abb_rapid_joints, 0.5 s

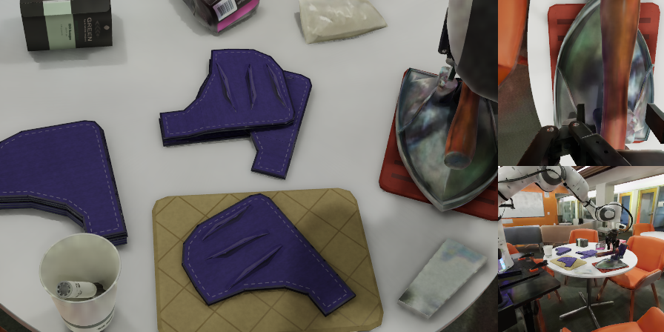R joints -11 56 -8 -75 9 129 -3, 701 -211 128, -3 2 -100, 33 94 1, 66. Camera -14 191 871, 60 -9 -79, -5 -100 8
MoveAbsJ [-11.4,55.9,-7.6,-75.4,8.9,129.4,-3.3], vmax, fine, tool0;
g_MoveTo 65.7;

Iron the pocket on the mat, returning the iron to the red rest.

MoveAbsJ [-11.0,59.1,-8.0,-73.4,9.1,132.2,-1.9], vmax, fine, tool0;
